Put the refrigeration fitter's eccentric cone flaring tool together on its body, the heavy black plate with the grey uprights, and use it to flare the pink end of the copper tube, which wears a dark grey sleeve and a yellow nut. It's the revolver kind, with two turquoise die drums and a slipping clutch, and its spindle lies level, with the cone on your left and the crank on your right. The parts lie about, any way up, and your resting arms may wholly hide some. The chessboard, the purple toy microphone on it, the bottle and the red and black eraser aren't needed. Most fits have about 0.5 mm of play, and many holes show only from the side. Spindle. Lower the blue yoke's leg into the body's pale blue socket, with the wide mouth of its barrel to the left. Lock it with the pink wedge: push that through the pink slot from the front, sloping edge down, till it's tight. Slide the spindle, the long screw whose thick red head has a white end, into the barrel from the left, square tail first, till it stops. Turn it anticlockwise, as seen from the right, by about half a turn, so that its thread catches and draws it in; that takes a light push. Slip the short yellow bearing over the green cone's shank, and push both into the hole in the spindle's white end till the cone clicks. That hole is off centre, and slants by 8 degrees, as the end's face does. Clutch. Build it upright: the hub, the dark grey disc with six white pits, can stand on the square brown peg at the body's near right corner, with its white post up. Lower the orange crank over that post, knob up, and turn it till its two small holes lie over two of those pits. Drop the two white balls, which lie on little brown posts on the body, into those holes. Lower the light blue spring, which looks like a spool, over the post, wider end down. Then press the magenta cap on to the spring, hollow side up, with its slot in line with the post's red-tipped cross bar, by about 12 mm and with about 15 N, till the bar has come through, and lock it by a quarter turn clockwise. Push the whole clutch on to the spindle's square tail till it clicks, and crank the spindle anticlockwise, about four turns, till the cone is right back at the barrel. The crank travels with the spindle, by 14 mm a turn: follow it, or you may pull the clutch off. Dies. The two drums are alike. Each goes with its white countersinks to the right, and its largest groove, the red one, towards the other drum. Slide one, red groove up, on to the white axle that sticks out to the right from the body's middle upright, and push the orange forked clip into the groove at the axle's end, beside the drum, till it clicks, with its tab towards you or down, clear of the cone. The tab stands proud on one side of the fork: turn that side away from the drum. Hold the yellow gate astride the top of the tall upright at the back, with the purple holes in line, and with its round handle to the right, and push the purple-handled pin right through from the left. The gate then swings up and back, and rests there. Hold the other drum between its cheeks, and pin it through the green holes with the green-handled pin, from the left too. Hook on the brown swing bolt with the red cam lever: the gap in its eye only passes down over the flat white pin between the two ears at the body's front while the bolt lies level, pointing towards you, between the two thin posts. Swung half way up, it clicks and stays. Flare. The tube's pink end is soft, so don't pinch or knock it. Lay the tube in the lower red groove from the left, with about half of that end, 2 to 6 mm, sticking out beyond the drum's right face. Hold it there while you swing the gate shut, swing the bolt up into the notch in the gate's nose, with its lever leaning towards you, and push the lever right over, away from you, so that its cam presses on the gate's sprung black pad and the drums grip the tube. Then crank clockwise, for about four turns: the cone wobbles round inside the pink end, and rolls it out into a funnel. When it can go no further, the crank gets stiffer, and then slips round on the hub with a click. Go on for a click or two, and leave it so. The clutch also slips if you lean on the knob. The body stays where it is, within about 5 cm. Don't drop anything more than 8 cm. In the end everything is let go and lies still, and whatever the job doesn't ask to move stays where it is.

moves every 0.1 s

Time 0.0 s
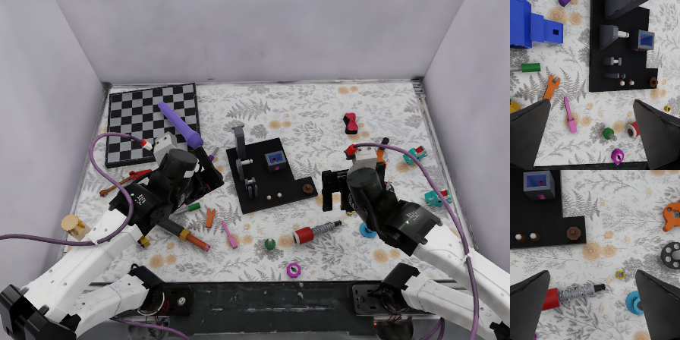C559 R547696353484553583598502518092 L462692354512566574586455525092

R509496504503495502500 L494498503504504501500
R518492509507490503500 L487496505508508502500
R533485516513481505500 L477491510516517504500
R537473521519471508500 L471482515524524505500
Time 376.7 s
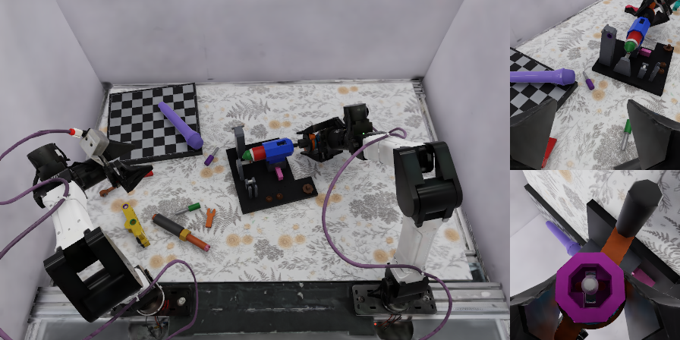C559 R528720403441564550520571432057 L425682368575509565566499425079

R496501498
R494501498
R491501497
R489501497
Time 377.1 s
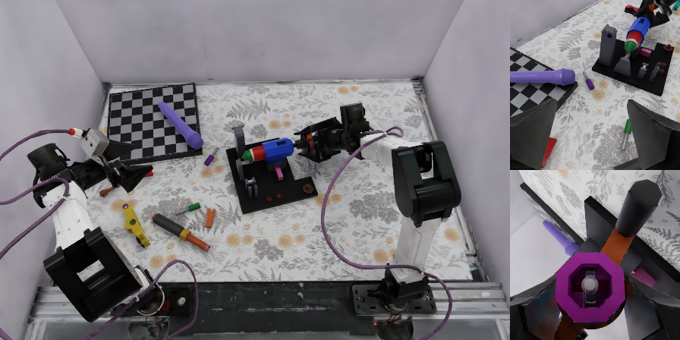C559 R527720403442565549521570432057 L425682368575509565566499425079

R490500497
R489500496
R489500496
R488499495500499502490
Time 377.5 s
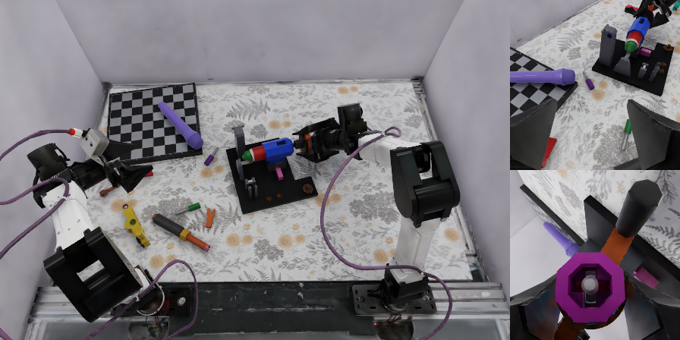C559 R525721403442566549520569430057 L425682368575509565566499425079

R486499493
R485498492500498502490
R485498493500497502490
R486498493500497502490
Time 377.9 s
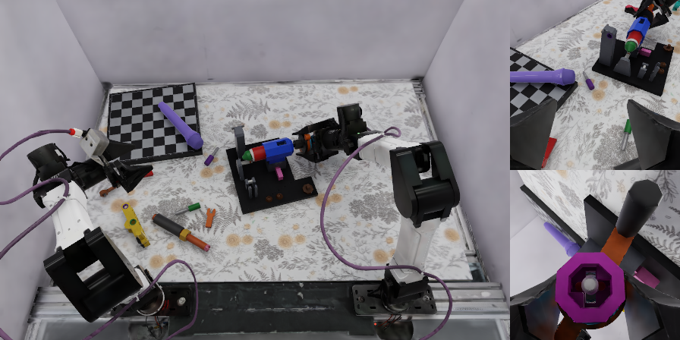C559 R525720403442566549519569430057 L425682368575509565566499425079

R486498493501497502490
R486498493501497502490
R486498493501497502490
R486498493501497502490
R486499493501497502490
R486498493501497502490
R486498493501497502490
R486498493501497502490
R486498493501497502490
R486498493501497502490
R486498493501497502490
R492499495501498501490
R497499497
R501499499
R505499500
R501498499
R497497497
R493498497500497502490
R494499499
R493500498
R492501496
R491500495
R490499494
R488498492501497502490
R486497491500495503490
R485496489500494504490
R483495488500493504490
R483495488500493504490
R483495488500494504490
R483495488500494504490
R483495488500494504490
R483495488500494504490
R483496488500494504490
R483496488500494504490
R484496489500494504490
R484496488500494504490
R484496489500494504490
R484496489500494504490
R484496489500494504490
R484496489500494504490
R484496489500494504490
R484496489500494504490
R484496489500494504490
R490497492501495504490
R497498495501497503490
R501499498501498502490
R505499501502499502490
R501500500502498502490
R497500500501497503490
R495500498501497503490
R495501496501497503490
R494500495501497503490
R493498494501497503490
R491498495501497503490
R489497497501497503490
R487496494501496503490
R486496492501495504490
R484496490501494505490
R483495488501493505490
R483495488501493505490
R483495488501493505490
R483495488501493505490
R483495488501493505490
R483495488501493505490
R483495488501493505490
R483495488501493505490
R483495488501493505490
R483495488501493505490
R483495488501493505490
R483495488501493505490
R483495488501493505490
R483495488501493505490
R500500500500500500490
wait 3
R500499499502500500490
R500499499503501499490
R501499499505501499490
R501498499507502499490
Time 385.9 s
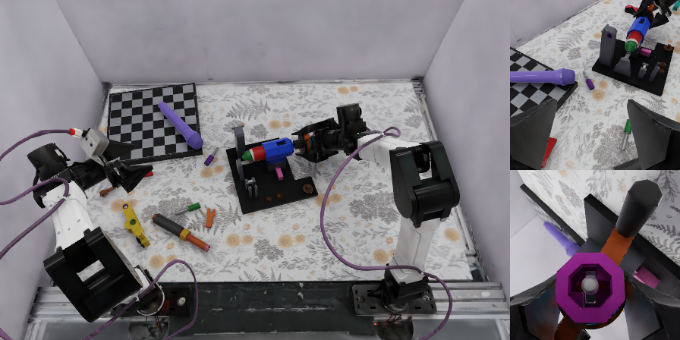C559 R525720403442565549519570431057 L425682368575509565566499425079

R495497495506499500490
R490496492504497501490
R486495489502495502490
R482494486501493504490
R479494484501493504490
R476493483501492505490
R476493483501492504490
R477494483501492504490
R477494484501493504490
R477494485501494503490
R477494485501494503490
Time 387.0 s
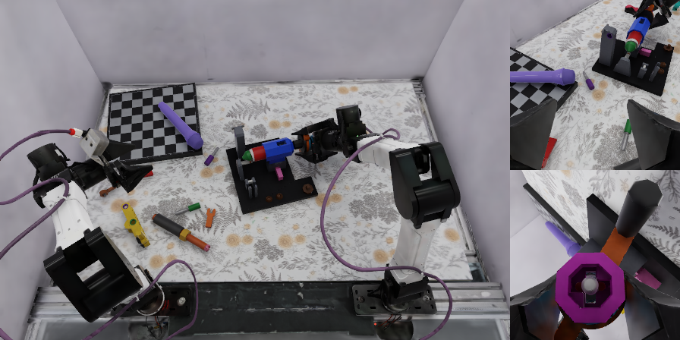C559 R524720403443564551519571432057 L425682368575509565566499425079

R477494485501494503490
R486496491502497502490
R496498496502500500490
R496498496
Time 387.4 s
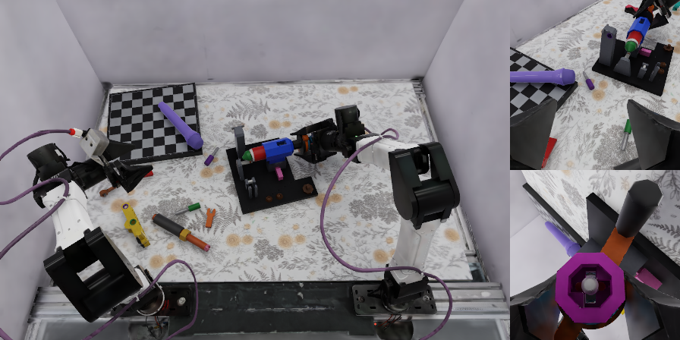C559 R524720402443564551519571432057 L425682368575509565566499425079

R496498496
R496498496
R496498496
R496498496
R496498496
R496498496
R496498496
R496498496
R496498496
R496498496
R496498496
R496498496
R488497492502497501490
R480496487502494503490
R476495485501493503490
R474494483501492504490
R475494484501492504490
R476494484501492504490
R484495490502495503490
R493497495502498501490
R495498496
R498498498503499500490
R497498497
R497498497
R497498497
R497498497
R497498497
R497498497
R497498497
R497498497
R497498497
R497498497
R497498497
R497498497
R497498497
R498499499501500500490
R499500500500500500490
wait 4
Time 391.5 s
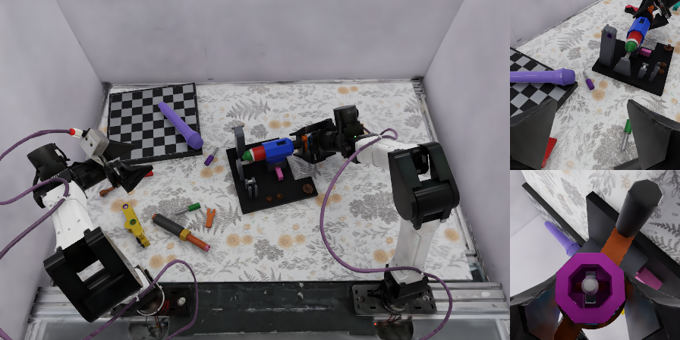C559 R523720402443564551519571432057 L425682368575509565566499425079

R499500500500500500522
R499499500500500500522
R500499500500500500519
R508500504
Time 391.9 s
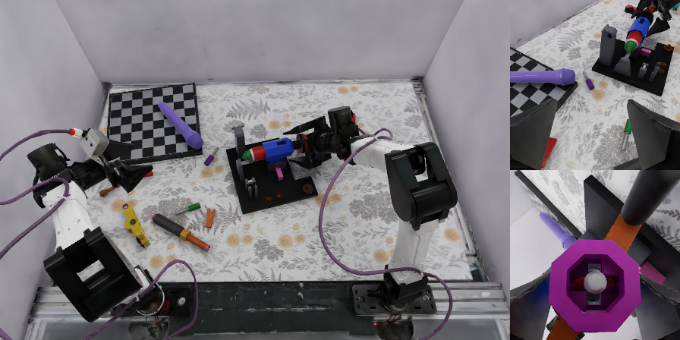C559 R519720400440564549522571433077 L425682368575509565566499425079

R513501507500504499500
R512501507500504499500
R511501506500503499500
R516499505
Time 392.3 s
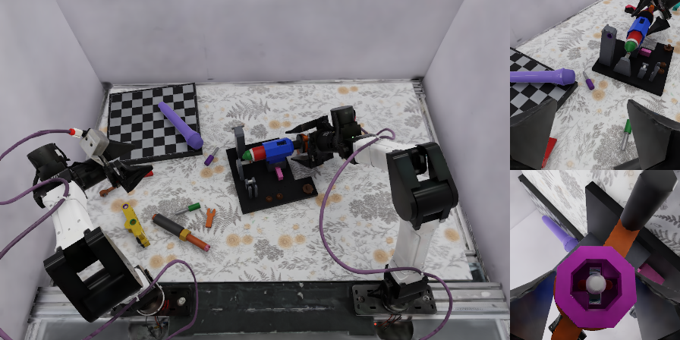C559 R521720401441564550520571433077 L425682368575509565566499425079

R519497502
R523495501
R522494497
R518492494
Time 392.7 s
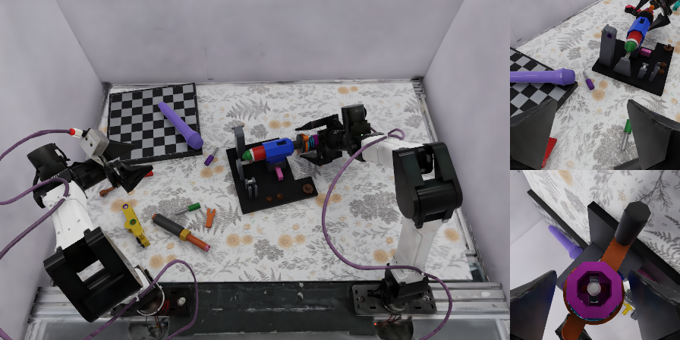C559 R529720404444564552517571431077 L425682368575509565566499425079

R513490492501496499500
R509489492501496499500
R507490492501496499500
R507491492501496499500
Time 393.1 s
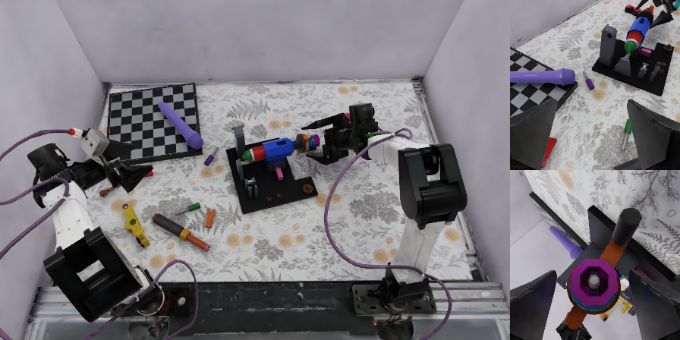C559 R533719404444565552517570431077 L425682368575509565566499425079

R507491493501496500500
R507491493501496500500
R506490493501496500500
R502491493502496500500
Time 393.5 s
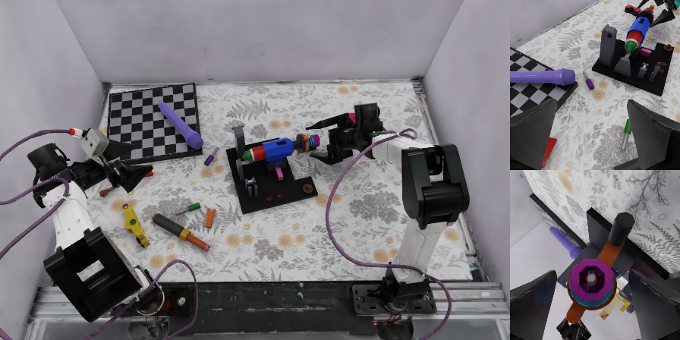C559 R535719403444565552517570431077 L425682368575509565566499425079

R499491493502496500500
R498491494502496500500
R498491494502497500500
R498492494501497499500
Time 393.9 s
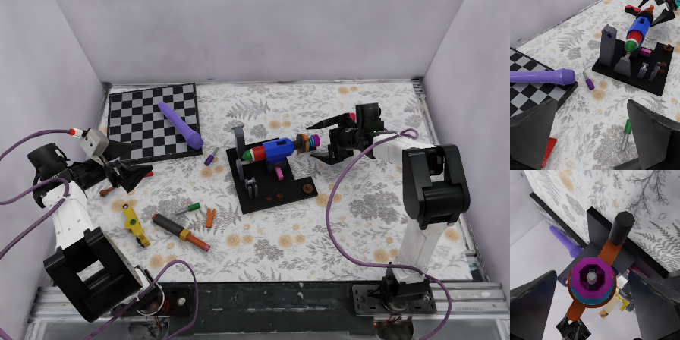C559 R536719403443564551518570431077 L425682368575509565566499425079

R498492494501497499500
R498493495501497499500
R498496496
R498499498
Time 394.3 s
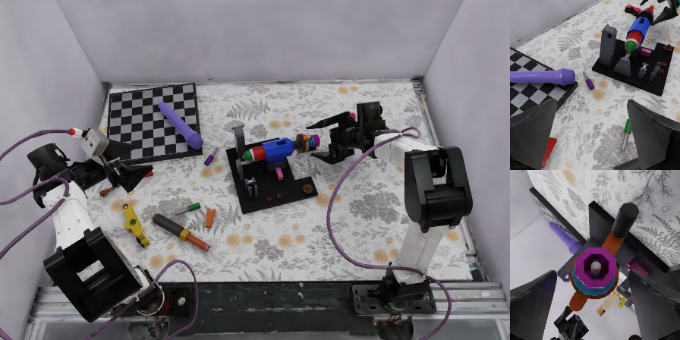C559 R536717402443564551520571433077 L425682368575509565566499425079

R498501499
hold
hold
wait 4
R507501504498501500491
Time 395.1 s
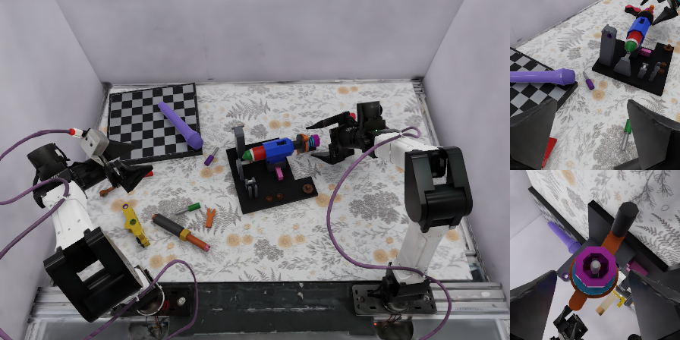C559 R536716402443564551520571433076 L425682368575509565566499425079

R514501507495502498491
R526516513491503497471
R537535517486505495477
R537557514484505494484
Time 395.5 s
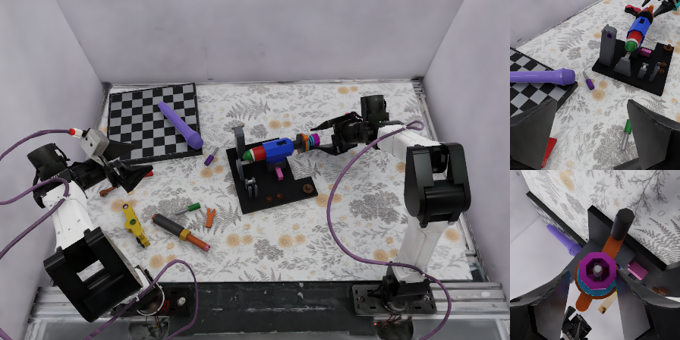C559 R540718406444568547520566428048 L425682368575509565566499425079

R537559518488506493500
R513550506491503494500
R492541499492501496500
R489528497495501497500
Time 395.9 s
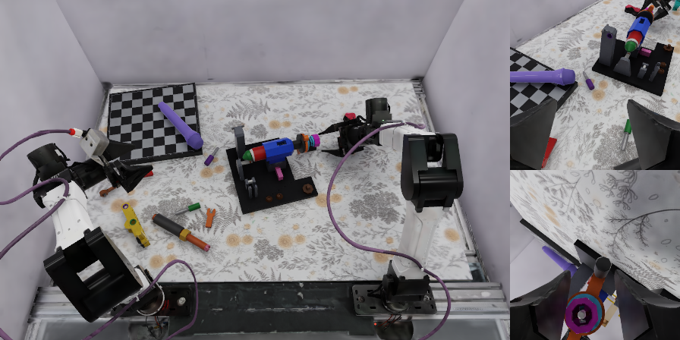C559 R546728409448573544520560423047 L425682368575509565566499425079

R492520499497501498500
R497517500497502498500
R501517500497503498500
R502517500496503498500
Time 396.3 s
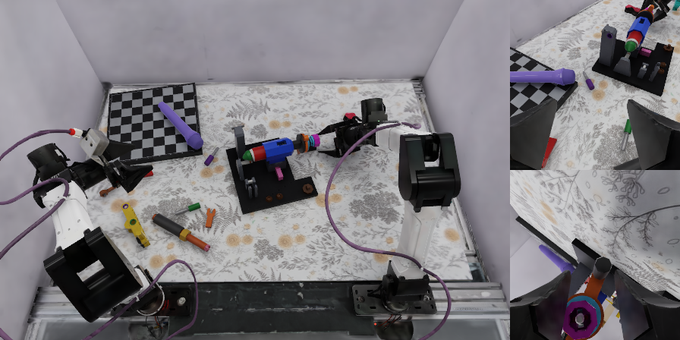C559 R544729409448573543521561423047 L425682368575509565566499425079

R502517500496503498500
R501516499496503499500
R500511499497502499500
R499505499
